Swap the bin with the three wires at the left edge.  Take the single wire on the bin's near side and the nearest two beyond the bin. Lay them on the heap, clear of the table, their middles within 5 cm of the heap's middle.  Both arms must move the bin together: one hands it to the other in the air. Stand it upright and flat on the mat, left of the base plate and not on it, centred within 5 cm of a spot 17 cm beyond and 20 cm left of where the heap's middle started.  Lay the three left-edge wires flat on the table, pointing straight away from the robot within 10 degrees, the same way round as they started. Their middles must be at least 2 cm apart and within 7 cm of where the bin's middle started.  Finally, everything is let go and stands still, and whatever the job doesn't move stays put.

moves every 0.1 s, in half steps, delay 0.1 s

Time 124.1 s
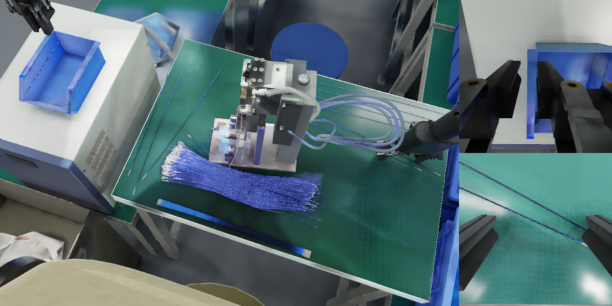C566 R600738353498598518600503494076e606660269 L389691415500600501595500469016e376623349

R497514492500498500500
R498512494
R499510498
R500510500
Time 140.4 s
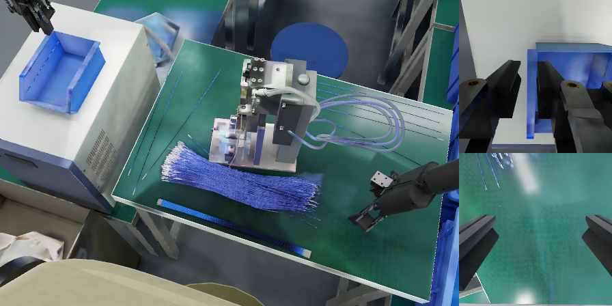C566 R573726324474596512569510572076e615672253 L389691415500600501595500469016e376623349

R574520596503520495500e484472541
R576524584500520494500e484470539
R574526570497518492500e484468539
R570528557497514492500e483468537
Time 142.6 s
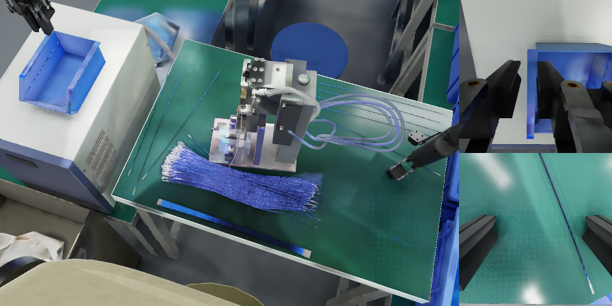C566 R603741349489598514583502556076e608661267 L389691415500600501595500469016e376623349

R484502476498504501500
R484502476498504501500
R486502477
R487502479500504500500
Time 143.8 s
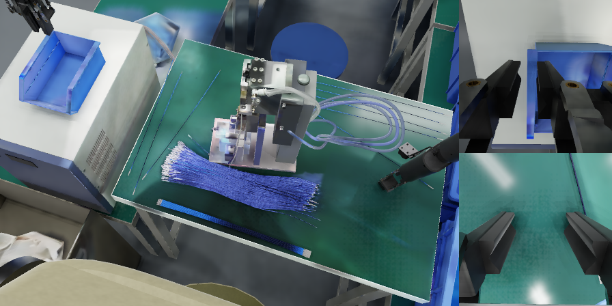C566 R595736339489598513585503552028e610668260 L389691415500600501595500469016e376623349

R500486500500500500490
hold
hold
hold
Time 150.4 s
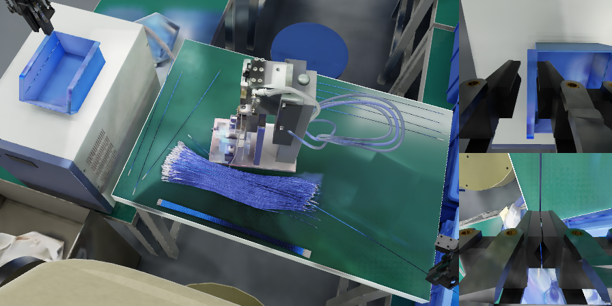C566 R600720280491598484558518579001e628672239 L389691415500600501595500469016e376623349

hold
R490504508e496502506
R462512532503498503499e480504523
R423520559506496504499e458508546
R389524583508494504499e438506567
R364524598511488501499e422498581
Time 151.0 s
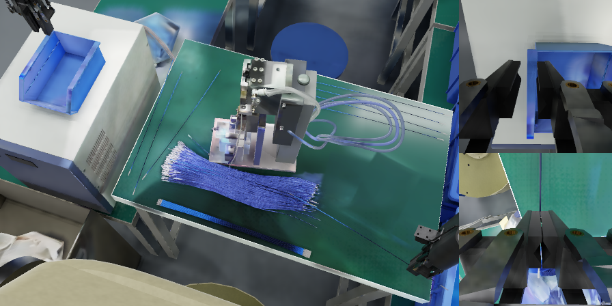C566 R589724287490598486557517580001e622672245 L389691415500600501595500469016e376623349

R349522603516484497499e409488587
R341516604520482491499e402478585
R344508600525480485499e397466583
R356498592528478484499e398458574
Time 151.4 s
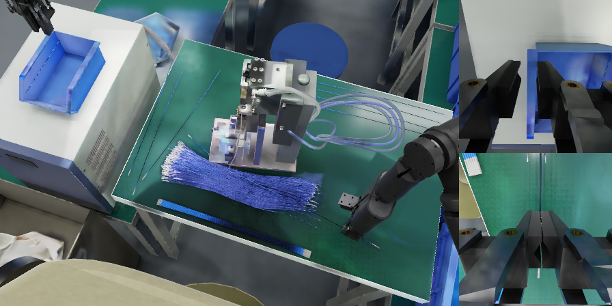C566 R554729311497600499547502588001e601668263 L389691415500600501595500469016e376623349

R373492582530478484499e406456559
R398486572528480484499e418458546
R423484555523484486499e435464532
R456488532516490491499e462478519
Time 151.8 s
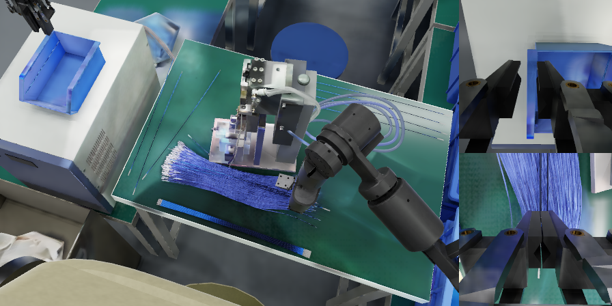C566 R534727325506598518535481592001e586662273 L389691415500600501595500469016e376623349

R483494512507496496499e485492507
R497500503
hold
hold
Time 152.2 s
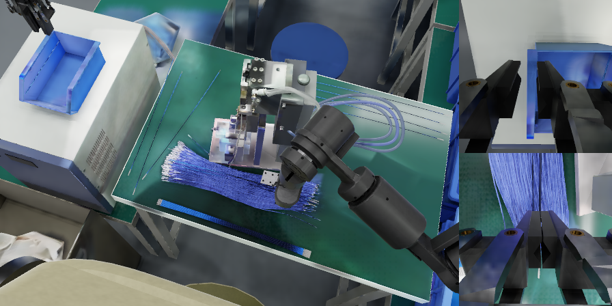C566 R529726328508597523531476592001e582659275 L389691415500600501595500469016e376623349

hold
R500506500
R500512500
R500514500
R500514500
R500512500
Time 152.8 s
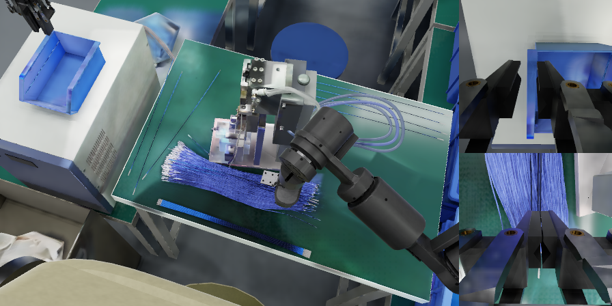C566 R530728328508597523531475592001e582660275 L389691415500600501595500469016e376623349

R500512500
R500508500
hold
hold
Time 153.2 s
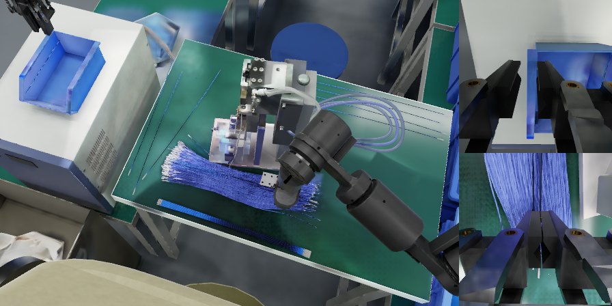C566 R529730328508597523531475592001e581660275 L389691415500600501595500469016e376623349

R500500500500500500514
R500500500500500500509
R500500500500500500508
hold
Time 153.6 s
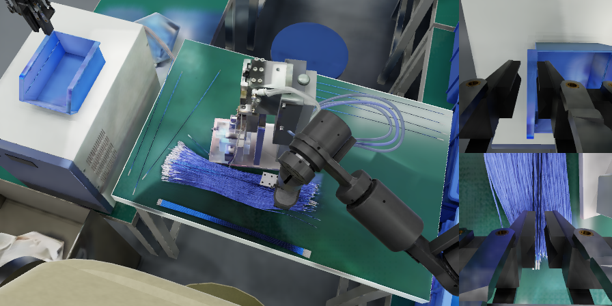C566 R529730328508597523531475592009e581660275 L389691415500600501595500469016e376623349

hold
hold
R500488500500500500509
R500476500500500500509
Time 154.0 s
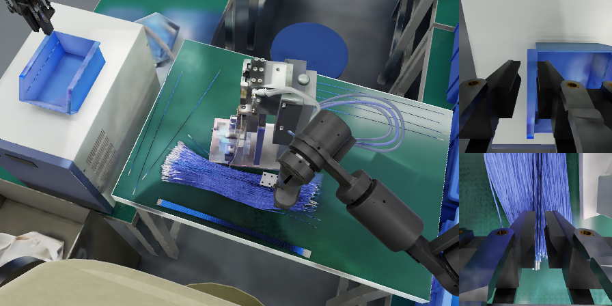C566 R530730328508597523531475592010e581660275 L389691415500600501595500469016e376623349

R500472500500500500507
R498482501
R498494501
R500500500
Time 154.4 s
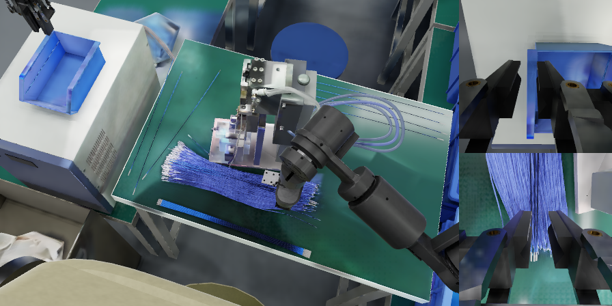C566 R530726328509597523531475592016e582659276 L389691415500600501595500469016e376623349

hold
L523500501e511504503
L582500498504498499500e533516504
L642500491507496496500e549530503
L669500475506496494500e559536501
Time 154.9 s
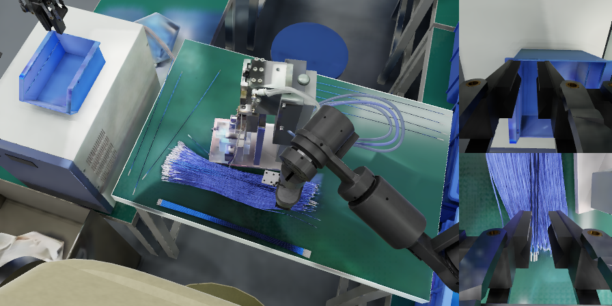C566 R530726328509597523531475592016e582659276 L401691415501600504596500471016e380625349

L657498467506498494500e557532500
L607500473504500494500e537524498
L542502486e516510499
L509500495
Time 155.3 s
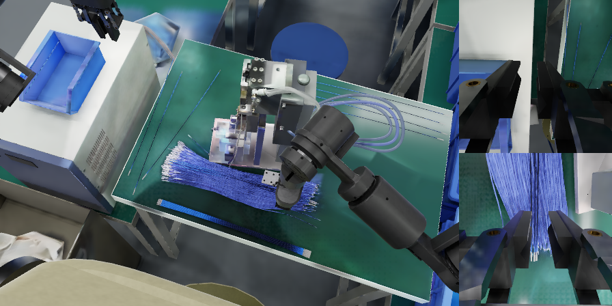C566 R530726328509597523531475592016e582659276 L429691409506600507596497472016e391631349

hold
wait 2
L530556484497500505500e520526496
L602672434494500513500e558590479
L659752371490502514500e587636456
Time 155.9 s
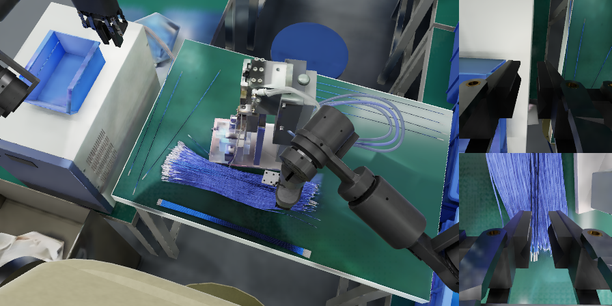C566 R530726328509597523531475592016e582659276 L437706404500600506597502474016e394638348

L601658405494504506500e553586468
L561590431496506501500e528552476
L533546466e516526486
L515520480
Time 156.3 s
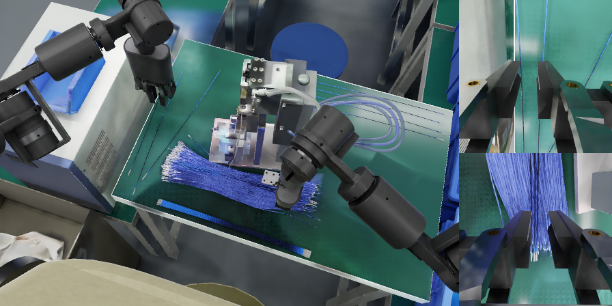C566 R530726328509597523531475592016e582659276 L453731388497600502596503472016e403652343

hold
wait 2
L500502500
L498506501
L498506501
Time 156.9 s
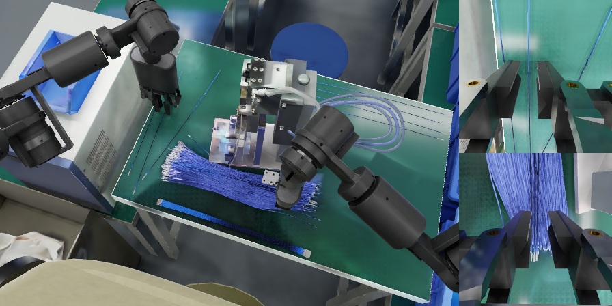C566 R530726328509597523531475592016e582659276 L455733386497600501596503471016e405654342

L498506501
L500506500
L500506500
L497504499
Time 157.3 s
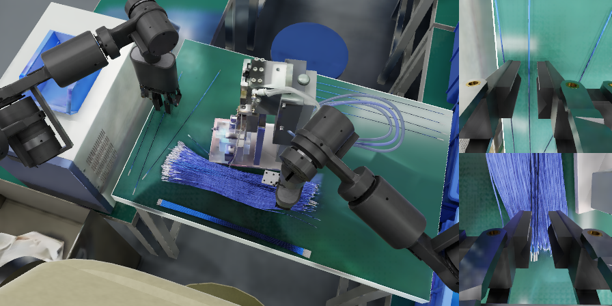C566 R530726328509597523531475592016e582659276 L455734387498600502596503471016e404654342

L497504499
L500506500
L500506500
L500506500
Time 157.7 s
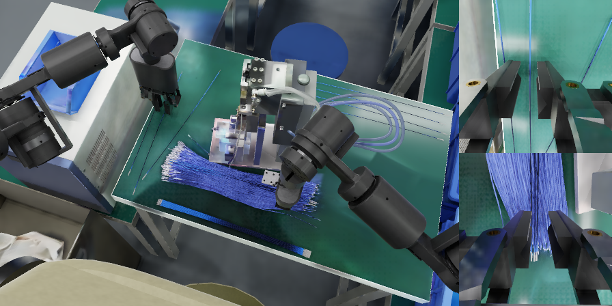C566 R530726328509597523531475592016e582659276 L455734387498600502596503472016e404655341

L500504500
L500504500
L500506500
L500504500
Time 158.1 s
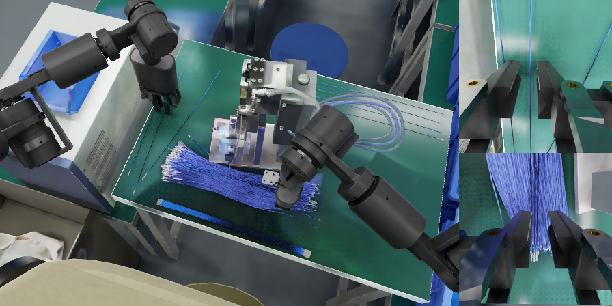C566 R530726328509597523531475592016e582659276 L454735387498600502596503472016e404655341

hold
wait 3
L502504499
L500504500
L500504500
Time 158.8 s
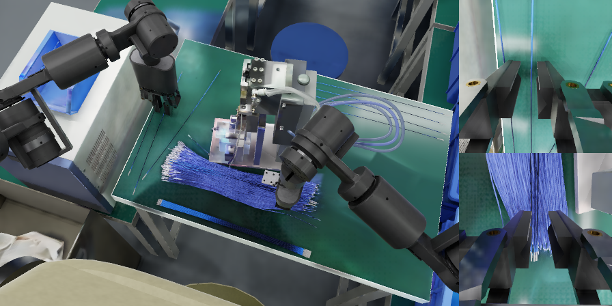C566 R530726328509597523531475592016e582659276 L454736387498600502596503472016e404655341

L500506500
L500504500
hold
hold
